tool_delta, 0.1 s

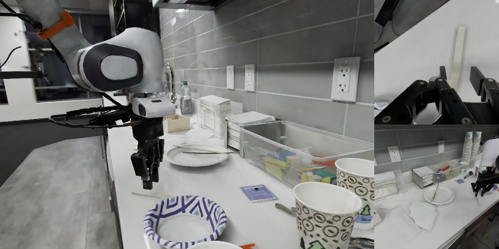R -98 260 542, -2 100 -1, 26 1 96, 38. Camera 302, -1 22 98, 100 4 0

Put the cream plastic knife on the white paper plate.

R506503520498499505499
